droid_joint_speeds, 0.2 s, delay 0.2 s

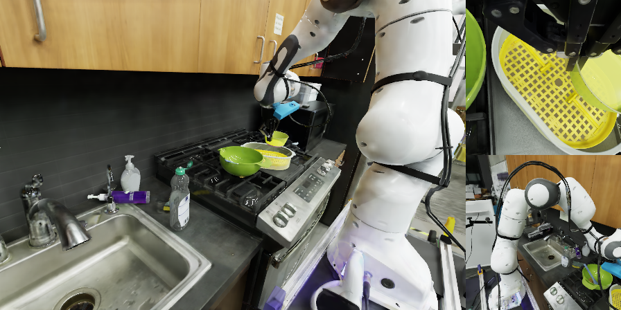R joints -20 21 -15 -120 -17 147 -14, 494 -372 363, -2 -26 -96, -10 -96 26, 4. Camera 12 539 687, 55 -74 -39, -77 -63 11

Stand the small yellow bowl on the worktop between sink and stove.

[0.01, -0.01, 0.00, -0.01, 0.00, 0.00, 0.01, 1.00]
